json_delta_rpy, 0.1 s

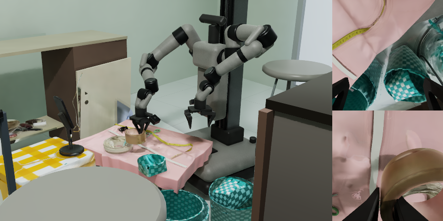R 451 33 97, -1 0 -100, 96 27 -1, 17. L 242 222 152, 0 0 -100, -94 34 0, 89. Camera 1285 1516 832, -52 -78 -34, -83 55 0

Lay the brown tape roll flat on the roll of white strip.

{"right": {"position": {"x": 8.4, "y": -18.5, "z": -2.0}, "rotation": {"roll": 0.1, "pitch": 0.0, "yaw": 0.2}, "grip": 0.00}}
